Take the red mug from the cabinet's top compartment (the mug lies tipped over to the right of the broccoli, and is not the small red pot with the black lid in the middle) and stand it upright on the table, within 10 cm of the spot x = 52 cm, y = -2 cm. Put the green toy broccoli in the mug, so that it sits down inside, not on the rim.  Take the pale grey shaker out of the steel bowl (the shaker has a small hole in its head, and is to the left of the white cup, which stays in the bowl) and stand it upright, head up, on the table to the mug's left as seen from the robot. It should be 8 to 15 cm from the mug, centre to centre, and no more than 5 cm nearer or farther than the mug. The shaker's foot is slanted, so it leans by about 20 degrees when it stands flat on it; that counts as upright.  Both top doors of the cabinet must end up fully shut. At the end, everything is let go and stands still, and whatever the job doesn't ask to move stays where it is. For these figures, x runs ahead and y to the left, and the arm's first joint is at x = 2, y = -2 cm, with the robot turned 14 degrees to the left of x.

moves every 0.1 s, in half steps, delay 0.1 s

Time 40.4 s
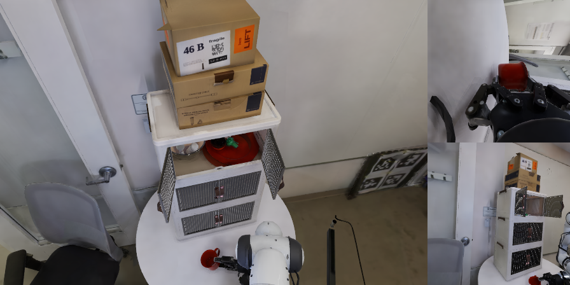C547 R502852373406528519472404501072e546719333

R508514500500498494490
R508512500499498493490
R508512500499498493490
R504510499e506498500
R501506499e506498500
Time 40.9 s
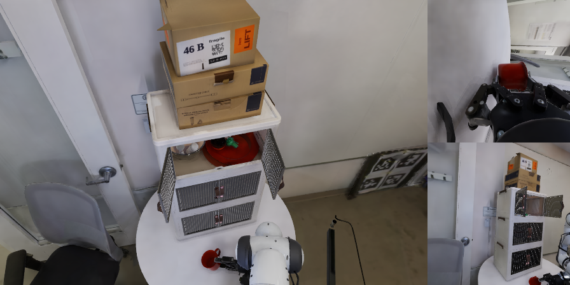C547 R503854373406530519470405501072e546720333

R499504496
R499504496
R499504496
R500504494
R502504496
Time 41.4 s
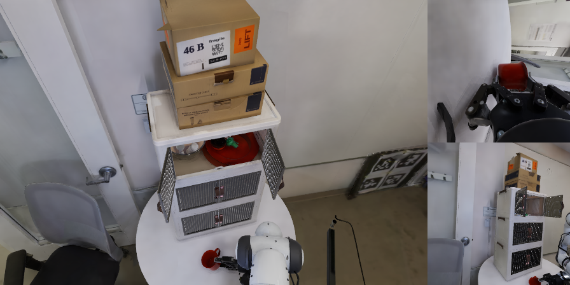C547 R503854373407530518469405500072e546720333

R502504496
R503504494
R503504494
R503504494
R502504496
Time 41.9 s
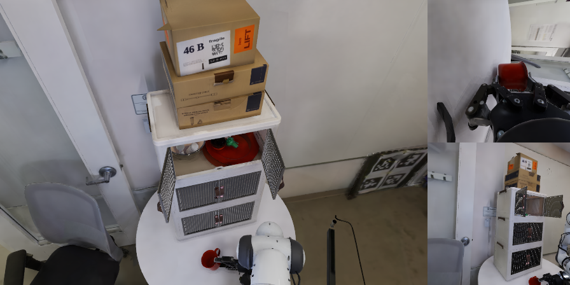C547 R503854373407530518469405500072e547720333

R501500499500500500516
R500498500500500500516
R500498500500500500516
R494488503501500504506
R501494501
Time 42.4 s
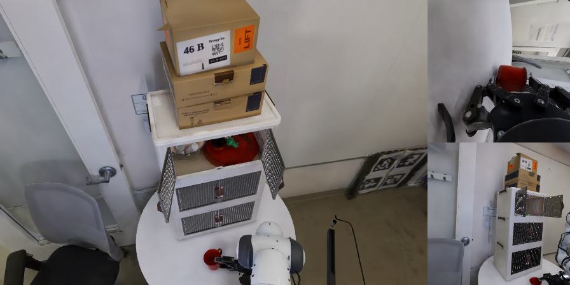C547 R502855373407532518468405501087e547719333

R501492501
R527490497
R555488492
R581480487501500501500
R601470485500502500500
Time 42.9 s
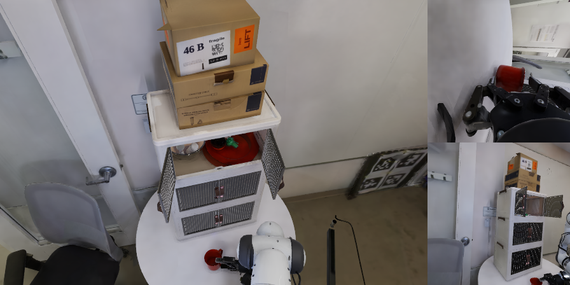C547 R505855372407533517467406501087e548719333

R582468488
R551430493499500493500
R518388499498494483500
R486352505498496480500e457316513
R467328509498498480500e445292503
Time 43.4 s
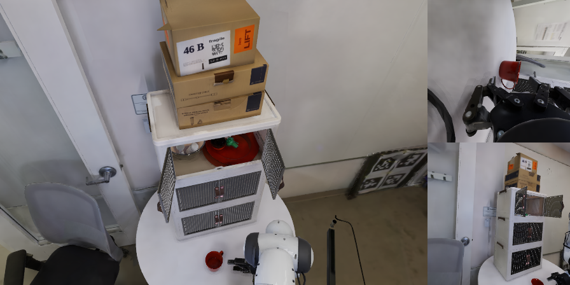C547 R519852370410540517459409503087e552713332

R463356502499500487500
R471394492
R481434488
R489462488500504506500
R493474496501504507500
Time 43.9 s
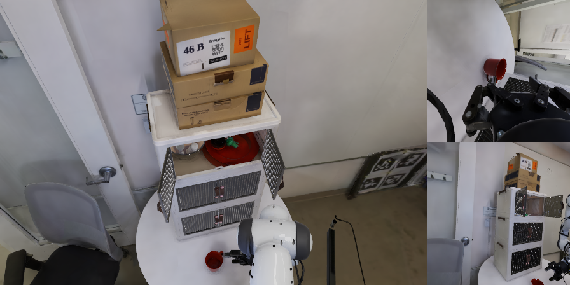C547 R516835371414550515450413503087e545691333

R496478504503504509500
R497476514504504507500
R500480514505502506500
R500486511
R500494506
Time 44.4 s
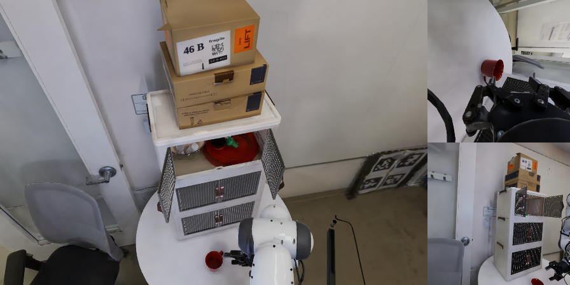C547 R515833370413547516453412504087e545689333

hold
hold
R500504497
R500504500
R500504500
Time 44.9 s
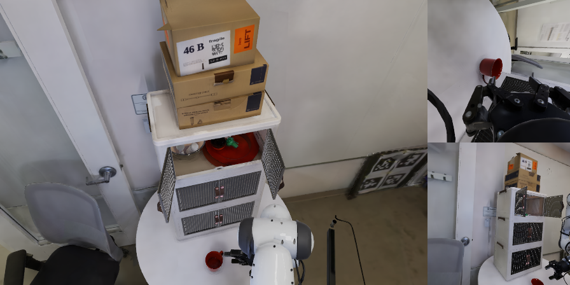C547 R515832371413546517453412503087e545688332

R500504500
R500504500
R500504500
R500504500
R500504500
R501482501490510498500
R503458503482522495500
R503430497471530492500
R504406493462534486500
R500388486457536483493
R496378479454536483493
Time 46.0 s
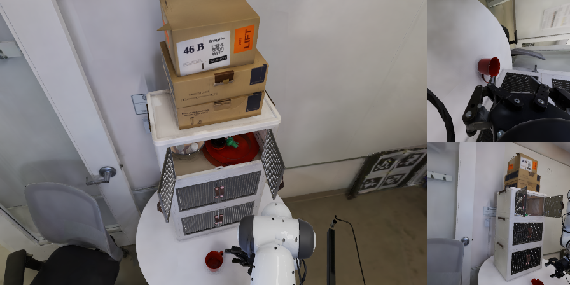C547 R516826372416549523454413520086e544680330

R494372470451534483492
R494372464451534483500
R495370463451534480495
R497366465453534479500
R498358469454534477494
